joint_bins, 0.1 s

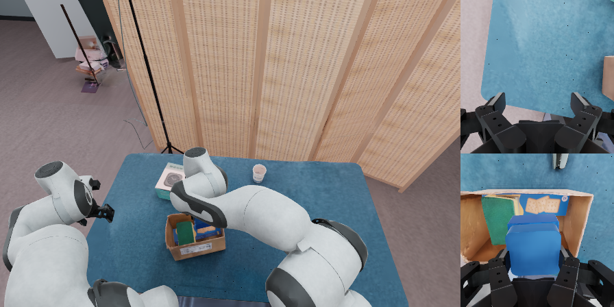R joints 33 7 10 -116 6 115 -23, 380 128 235, -19 -2 -98, 30 -95 -4, 55. L joints 34 -26 6 -147 3 121 -21, 300 507 277, 0 0 -100, 23 -97 0, 85. Camera -48 -10 1129, 65 4 -76, 8 -100 1

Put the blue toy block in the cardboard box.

128 128 128 129 128 127 128 47 128 128 128 128 128 128 128 254
